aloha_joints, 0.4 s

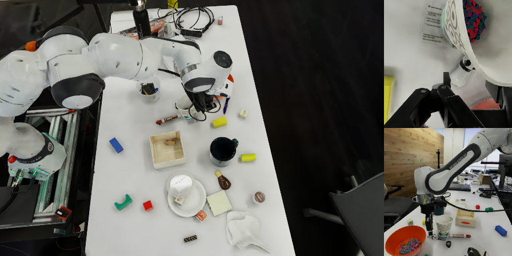R joints 5 49 12 -83 1 125 -11, 654 208 42, -16 12 -98, -42 89 18, 50. Camera 565 -399 999, 3 45 -89, 100 -8 -1
[0.095, 0.864, 0.207, -1.453, 0.010, 2.180, -0.192, 0.57]

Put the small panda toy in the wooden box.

[0.098, 0.886, 0.204, -1.470, 0.005, 2.230, -0.190, 0.57]
